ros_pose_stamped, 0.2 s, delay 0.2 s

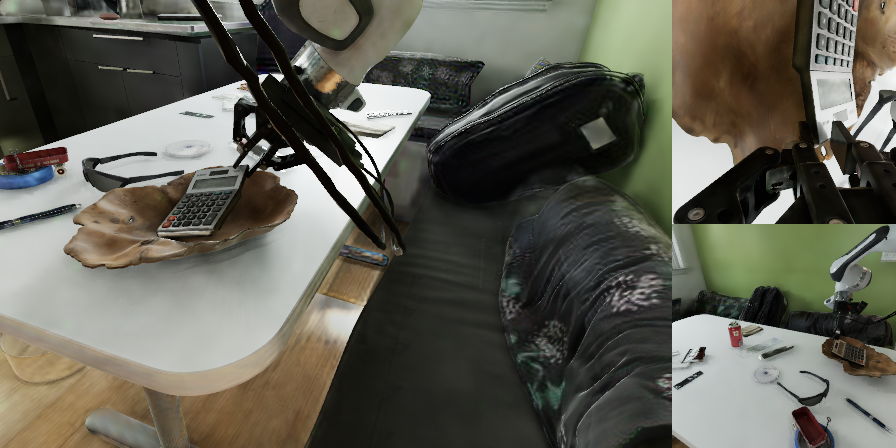R 621 -34 87, -32 56 -76, -53 57 63, 21. Camera 274 -522 328, 66 56 -51, 66 -75 4
pose: {position: {x: 0.6206, y: -0.0345, z: 0.0871}, orientation: {x: 0.321, y: -0.883, z: -0.338, w: 0.057}}
gripper: {position: 0.0215}

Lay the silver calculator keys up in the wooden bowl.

pose: {position: {x: 0.6211, y: -0.0451, z: 0.0577}, orientation: {x: 0.346, y: -0.915, z: -0.204, w: 0.043}}
gripper: {position: 0.0339}
